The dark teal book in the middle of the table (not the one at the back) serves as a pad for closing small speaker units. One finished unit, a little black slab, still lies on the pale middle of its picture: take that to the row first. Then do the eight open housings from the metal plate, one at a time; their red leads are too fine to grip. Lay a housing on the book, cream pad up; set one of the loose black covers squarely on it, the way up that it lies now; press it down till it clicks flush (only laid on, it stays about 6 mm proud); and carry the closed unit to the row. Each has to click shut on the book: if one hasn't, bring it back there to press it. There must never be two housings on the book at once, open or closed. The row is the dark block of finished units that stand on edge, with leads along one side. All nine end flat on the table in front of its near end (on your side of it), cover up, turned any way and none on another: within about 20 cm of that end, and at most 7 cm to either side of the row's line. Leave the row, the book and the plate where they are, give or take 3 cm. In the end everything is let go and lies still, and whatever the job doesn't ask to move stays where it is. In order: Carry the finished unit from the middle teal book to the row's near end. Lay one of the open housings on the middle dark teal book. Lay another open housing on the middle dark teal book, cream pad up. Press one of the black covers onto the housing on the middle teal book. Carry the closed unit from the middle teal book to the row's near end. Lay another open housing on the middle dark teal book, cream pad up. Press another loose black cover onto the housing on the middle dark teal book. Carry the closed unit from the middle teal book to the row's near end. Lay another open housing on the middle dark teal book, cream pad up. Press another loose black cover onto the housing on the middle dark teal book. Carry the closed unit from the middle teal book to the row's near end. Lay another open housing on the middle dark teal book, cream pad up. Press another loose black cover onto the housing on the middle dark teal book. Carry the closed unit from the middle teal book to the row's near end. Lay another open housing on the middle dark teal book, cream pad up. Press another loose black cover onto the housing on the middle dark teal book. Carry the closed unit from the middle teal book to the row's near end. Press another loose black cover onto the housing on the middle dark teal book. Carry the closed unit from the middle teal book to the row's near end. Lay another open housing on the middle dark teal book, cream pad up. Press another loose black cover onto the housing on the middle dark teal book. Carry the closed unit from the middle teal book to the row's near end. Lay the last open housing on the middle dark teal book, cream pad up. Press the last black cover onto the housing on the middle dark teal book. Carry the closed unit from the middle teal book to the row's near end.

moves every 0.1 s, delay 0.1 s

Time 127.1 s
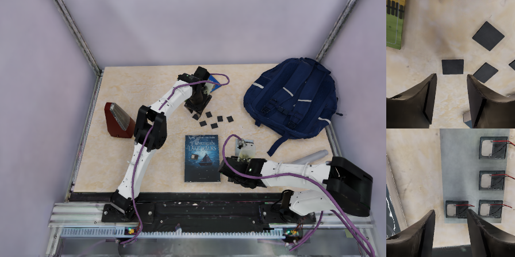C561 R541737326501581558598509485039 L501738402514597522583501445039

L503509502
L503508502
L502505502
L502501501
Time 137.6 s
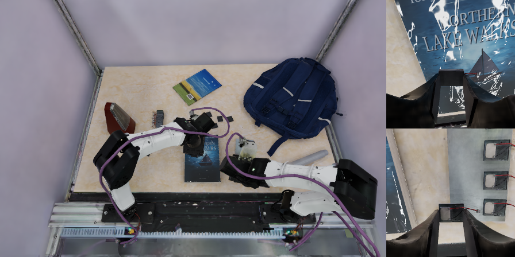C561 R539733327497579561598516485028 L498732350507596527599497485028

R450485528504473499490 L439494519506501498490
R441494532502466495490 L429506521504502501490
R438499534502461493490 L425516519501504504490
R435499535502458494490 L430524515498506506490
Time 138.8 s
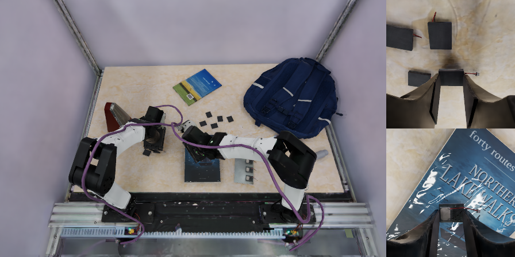C561 R499733351463582545580503560028 L457741360502597526599501487028

R501513501497497499490 L497512495495502502511
R500508502497498500514 L498507497497502501510
R502509501497498500512 L499505498
R501506501498498501510 L499500500500502500500
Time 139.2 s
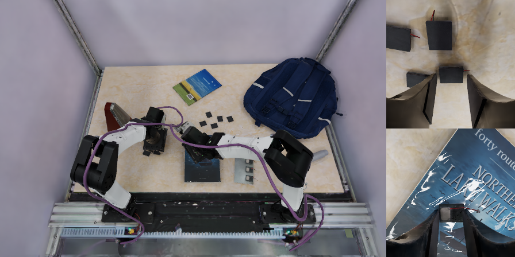C561 R498735352464583543579502561034 L456742359502597524599501487039

R501503500498498501500 L500495502502502499500
R500499500498498502500 L509485511506506498500
R499495501499498503500 L519475520510511497500
R507481499501503507500 L534470529511518497500
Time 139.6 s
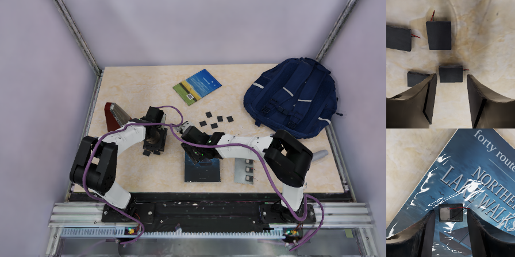C561 R498735352464583543579502561039 L457741359503597525599501486039

R515467496503507511500 L546468538511524497500
R532467489504515512500 L557474543507531499500
R546473484503522512500 L559488541502534502500
R558489480501528510500 L560501537498538505500
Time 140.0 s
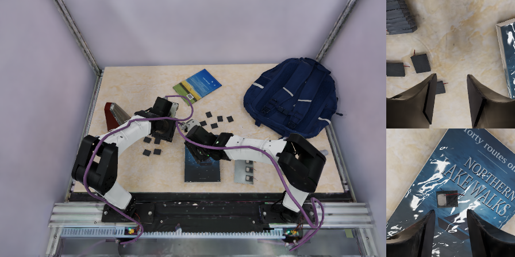C561 R503728350461579548582506557039 L471731371513592536594500465039

R565501476499532509500 L560506533496540507500
R569507473498535509500 L561504533497541507500
R572508471498537510500 L561503533497542507500
R571513470497536508500 L556507528496540507500
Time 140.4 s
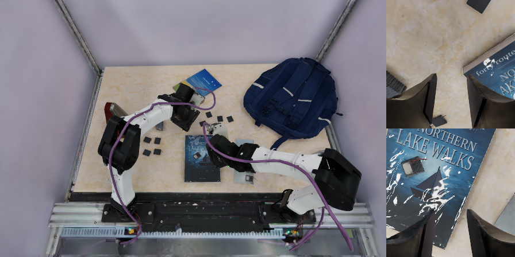C561 R521725342469575559594513532039 L491731382521593530576504435039

R571520469495536505500 L549512523495538507500
R568530470492532499500 L537521513492532508500
R567539470490529494500 L528527506491527508500
R556538474490522491500 L516528497490521507500
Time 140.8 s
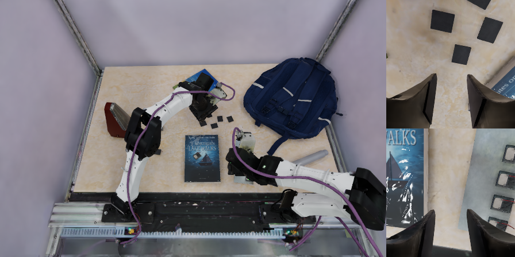C561 R539728333483574565598521502039 L507733393525594523551508414039

R546534478491517489500 L508525493491515506500
R531523486494511492500 L503517490492510505500
R522517490496507494500 L502510491494507503500
R518514492497504495500 L503506493496505501500
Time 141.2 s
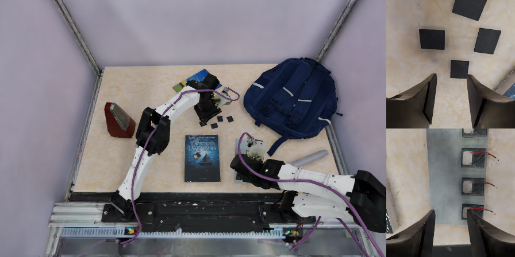C561 R548734327496579561598515486039 L509739393523596515540505408039

R517513493497503495500 L503506492496504501500
R516512493498503495500 L503507493497504501500
R516512493498502495500 L503507493497504501500
R514510494498502495500 L503506495497503500500
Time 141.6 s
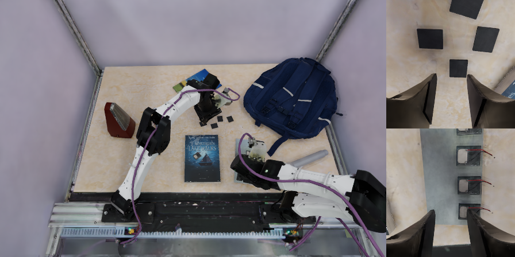C561 R549735327498580560598514484039 L509739392522597514538505408039

R508505497499501497500 L502505496498502500500
R503501499 L501503499
hold
hold
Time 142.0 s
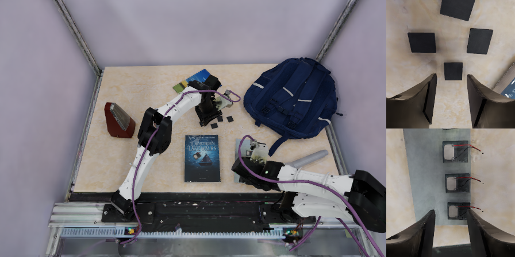C561 R552737325502580559598511483039 L510740390522597511536503407039

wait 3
R500501499 L499505499499499501500
R500502497499500499500 L499510498498499501500
R501505497498500498500 L498513497497500502500
R501506497497500497500 L498515497497500502500
